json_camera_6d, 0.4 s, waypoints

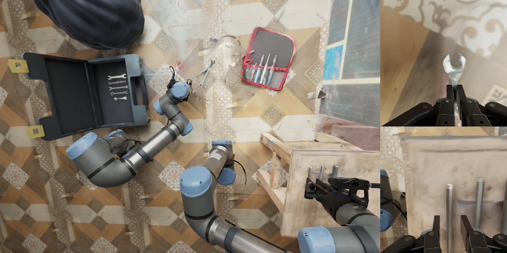R 431 195 625, 12 -19 97, 99 1 -12, 26. L -8 -223 1113, 12 -19 97, 24 -95 -21, 6. Camera 1175, -12 20 -97
{"right": {"position": [0.431, 0.195, 0.625], "rotation": [-0.008, -0.981, -0.192, 0.993, 0.015, -0.119], "gripper": 0.026}, "left": {"position": [-0.008, -0.223, 1.113], "rotation": [-0.964, -0.256, 0.065, 0.237, -0.948, -0.213], "gripper": 0.006}}

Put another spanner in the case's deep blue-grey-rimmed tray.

{"right": {"position": [0.431, 0.195, 0.625], "rotation": [-0.009, -0.981, -0.192, 0.993, 0.015, -0.119], "gripper": 0.026}, "left": {"position": [-0.184, -0.237, 1.069], "rotation": [-0.989, -0.115, 0.096, 0.094, -0.974, -0.205], "gripper": 0.000}}
